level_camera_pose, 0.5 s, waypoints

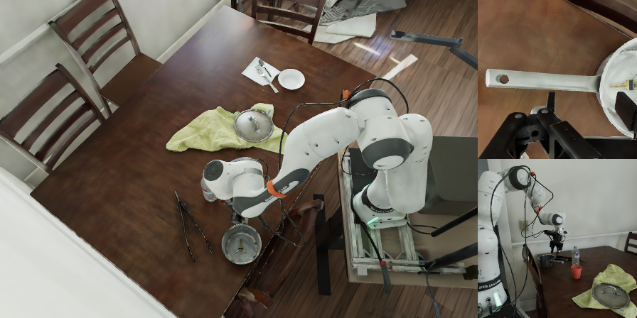R 11 1215 405, 27 96 -4, -9 -1 -100, 66. Camera 1363, 0 89 46, 100 0 0
R503804351527596496491499400066

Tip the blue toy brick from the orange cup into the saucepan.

R501805392538576447420499440088
